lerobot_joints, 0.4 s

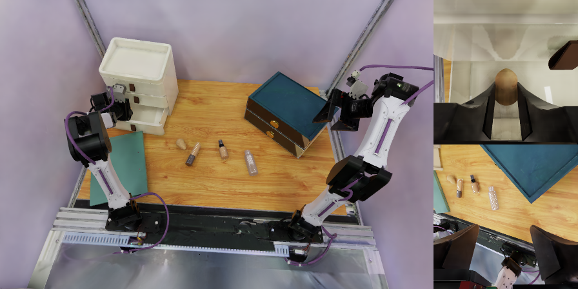R joints -27 99 116 -92 -38 -19, 313 -359 302, 45 45 -77, 6 -88 -48, 85. L joints 23 117 67 14 25 16, 496 443 57, 84 -11 -54, -12 -99 1, 29. Camera -182 6 949, 51 1 -86, 5 -100 3
{"right_j1.pos": -27.2, "right_j2.pos": 99.3, "right_j3.pos": 115.9, "right_j4.pos": -92.4, "right_j5.pos": -37.7, "right_j6.pos": -18.8, "right_grip.pos": 100, "left_j1.pos": 22.6, "left_j2.pos": 116.6, "left_j3.pos": 67.0, "left_j4.pos": 13.6, "left_j5.pos": 24.8, "left_j6.pos": 16.2, "left_grip.pos": 34}

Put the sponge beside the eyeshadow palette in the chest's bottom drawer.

{"right_j1.pos": -27.2, "right_j2.pos": 99.3, "right_j3.pos": 115.9, "right_j4.pos": -92.4, "right_j5.pos": -37.7, "right_j6.pos": -18.8, "right_grip.pos": 100, "left_j1.pos": 22.6, "left_j2.pos": 116.8, "left_j3.pos": 68.6, "left_j4.pos": 13.9, "left_j5.pos": 24.4, "left_j6.pos": 15.8, "left_grip.pos": 22}
